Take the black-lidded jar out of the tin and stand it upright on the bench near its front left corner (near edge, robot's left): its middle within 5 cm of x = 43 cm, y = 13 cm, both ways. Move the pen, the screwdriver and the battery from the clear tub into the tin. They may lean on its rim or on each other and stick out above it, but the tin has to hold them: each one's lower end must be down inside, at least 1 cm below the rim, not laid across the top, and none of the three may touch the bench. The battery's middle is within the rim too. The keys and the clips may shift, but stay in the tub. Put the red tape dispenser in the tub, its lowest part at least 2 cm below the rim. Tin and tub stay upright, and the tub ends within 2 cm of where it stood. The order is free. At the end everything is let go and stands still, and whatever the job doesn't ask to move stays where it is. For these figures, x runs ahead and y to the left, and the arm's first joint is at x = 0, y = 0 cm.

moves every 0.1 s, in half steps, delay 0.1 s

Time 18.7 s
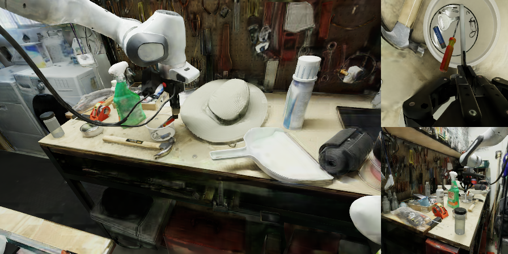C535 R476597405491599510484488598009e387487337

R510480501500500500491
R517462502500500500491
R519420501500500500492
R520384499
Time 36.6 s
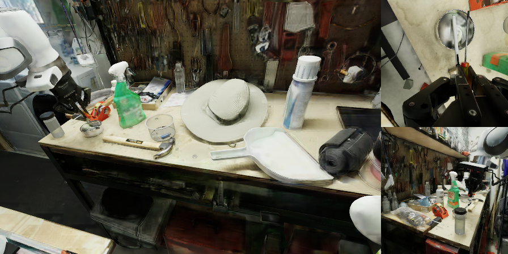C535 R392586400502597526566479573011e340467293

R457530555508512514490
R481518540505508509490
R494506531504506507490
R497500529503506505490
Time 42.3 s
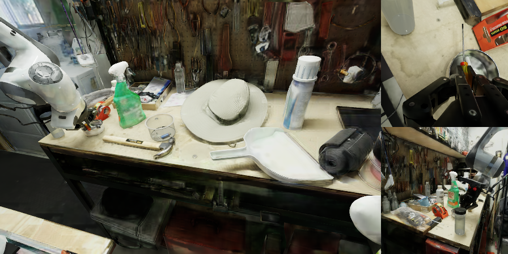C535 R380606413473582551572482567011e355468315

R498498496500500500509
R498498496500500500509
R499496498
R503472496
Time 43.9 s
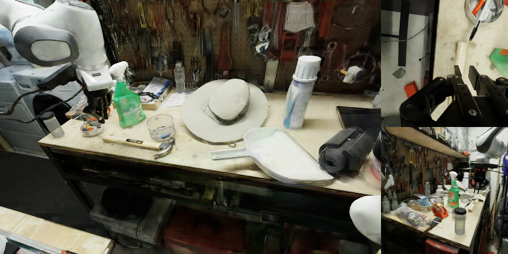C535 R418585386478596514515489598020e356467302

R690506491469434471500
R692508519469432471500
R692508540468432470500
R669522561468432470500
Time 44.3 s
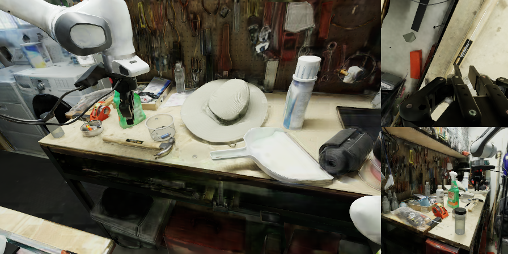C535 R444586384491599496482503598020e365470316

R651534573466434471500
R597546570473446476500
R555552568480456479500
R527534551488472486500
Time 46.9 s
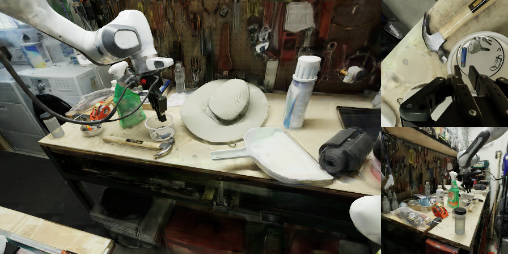C535 R465594396514597478448526581020e375480336

hold
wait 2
R497518499495500496494
R495538498489500492494
R495554498488502491500
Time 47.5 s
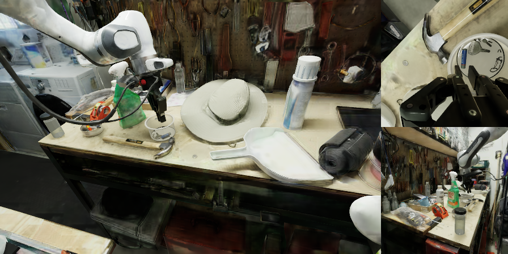C535 R464595395514596477447527580016e375480336

R499566503488504491500
R505568504493504490500
R514566504496504493500
R517556502497504495500
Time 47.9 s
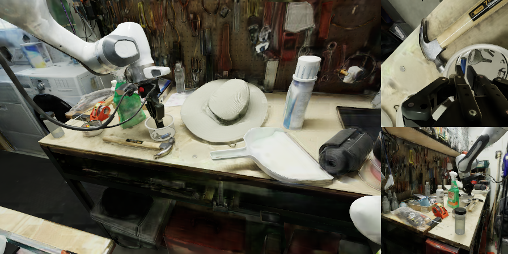C535 R462602394516595473447532578014e375482339

R517544502499504494500
R519536501499506494500
R519532501499506494500
R519530501499506494500
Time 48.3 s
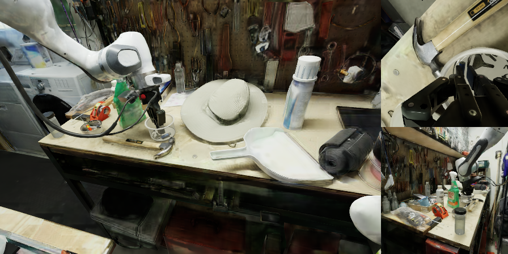C535 R462608394516595472447532578014e376484341

R517530502500504496500
R517526502500504496500
R515520503500504496500
R515516503500504496500
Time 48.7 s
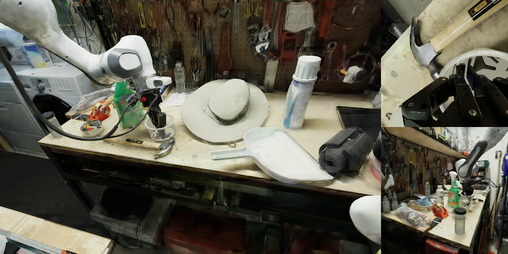C535 R462610394517594472447533578014e377485342

R515512503500504496500
R515512503500504496500
R515512503500504496500
R514510504500504496500
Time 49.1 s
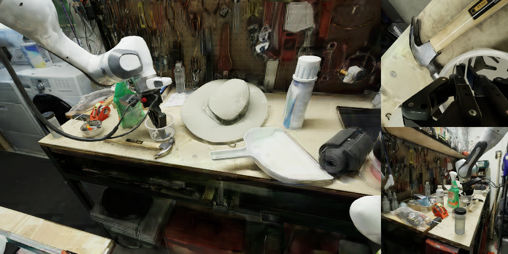C535 R463611394517594472447533578014e377485342

R511508503
R509508504
R506508503
R506508503
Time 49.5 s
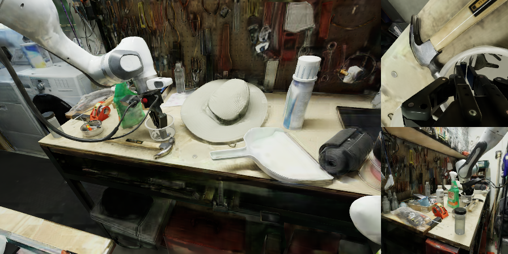C535 R464611394518594472449533579014e377485343

R504508503
R504508503
R504508503498500501486
R504506503498500501486
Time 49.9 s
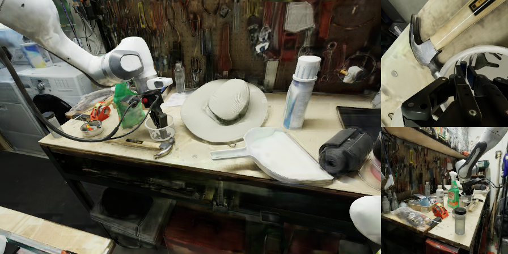C535 R464611394518594472449533579013e377485343

R502508504498500501489
R499508503498500501491
R496494505498500501491
R495478507498500501491
R491448512
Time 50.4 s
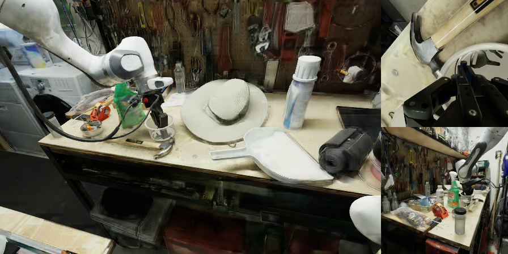C535 R465611394518594472449534579009e377486343

R488418516
R476370506498504501491
R464330497499508503491
R415346460505530502491
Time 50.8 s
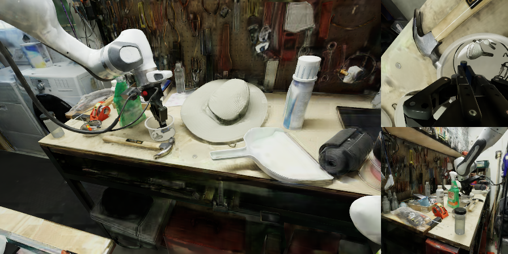C535 R465603397519594471450534579009e375484341

R368378428510550501491
R324422418514566501491
R294454418515574503491
R277470445516574505491
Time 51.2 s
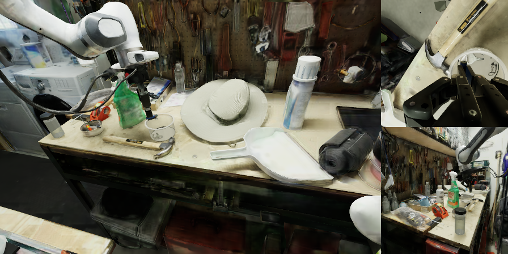C535 R451587392513595472472531591009e368475330

R271476471518574504491
R270480499518574504491
R273482518519574506491
R289490543519576506491
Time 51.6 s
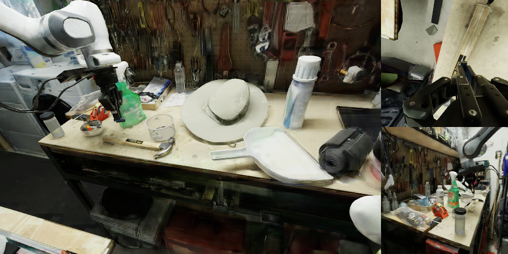C535 R423586391505597476508524597009e360469317

R305496564519580506491
R341510593520578503491
R371522615520576503491
R409524606515562503491
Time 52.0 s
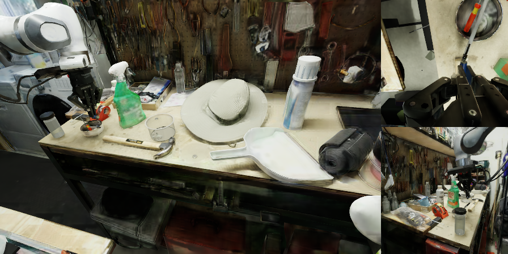C535 R396588403498599485545515588009e356468314

R437526590512550505491
R467514561506532506491
R481500537504518507491
R488490520503510505491
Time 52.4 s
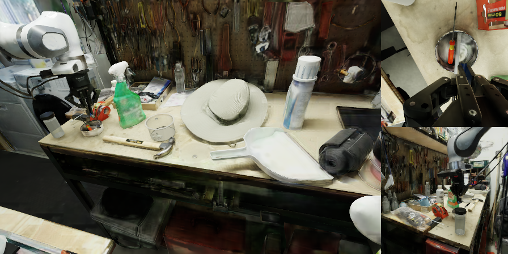C535 R388593414496599490564510576009e356470320

R489484513503506505491
R487482509503504505491
R486484508503502505491
R487486505503500505491
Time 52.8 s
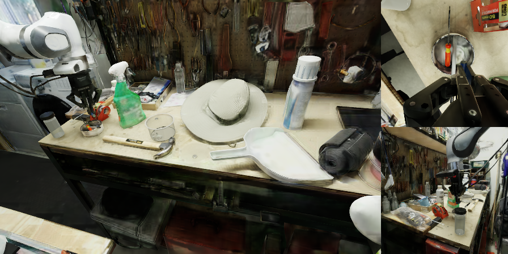C535 R388593416495599491566510574009e356470322

R488488499
R493492495
R495492491
R497494490
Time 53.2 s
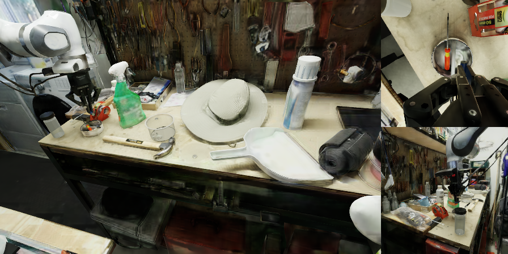C535 R387592418493600492567510574009e356470322

R500496491
R500498491
R501500493
R500502496
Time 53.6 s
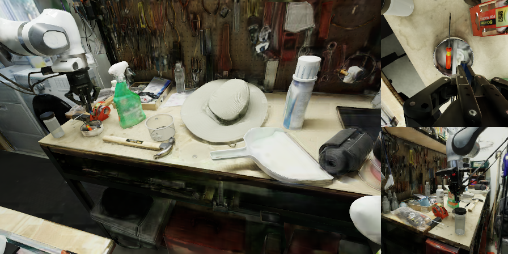C535 R386591417493599492566511574009e356470321

R498502496
R498504496
hold
hold
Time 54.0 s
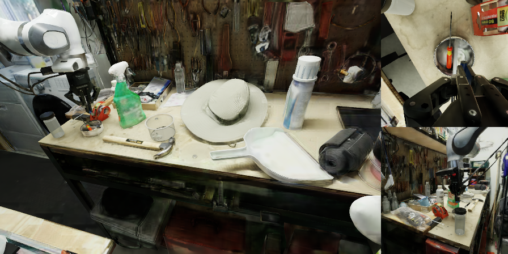C535 R386591416493599492566511575009e356470321

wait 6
R500522504
R501544506
R502570508
R501590511
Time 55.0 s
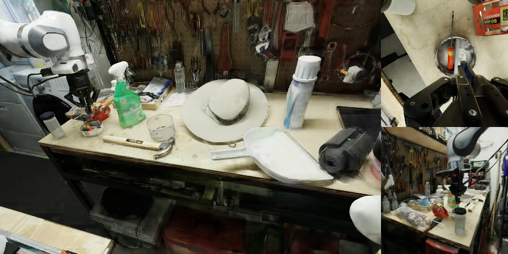C535 R386593416493599492566511574009e356470322

R502586512
R505574513
R505550513
R505528513
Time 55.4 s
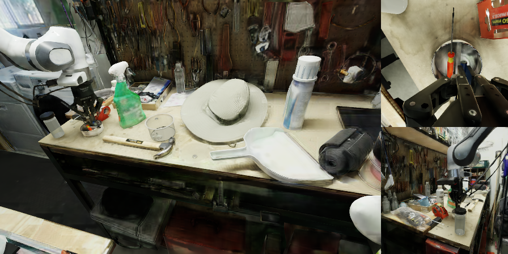C535 R386604416493599492566511574009e357472326

R503514514
R502508512
R502508512
R504508512
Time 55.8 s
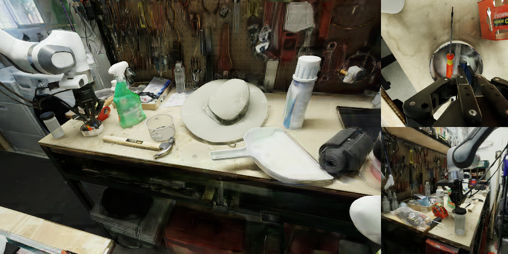C535 R386605416493599492566511574009e357472328

R504508512
R503508510
R502506508
R502502508
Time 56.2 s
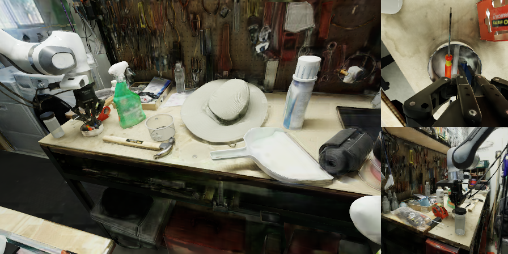C535 R386606416493599492566511574009e357472329

R501500506
hold
hold
hold
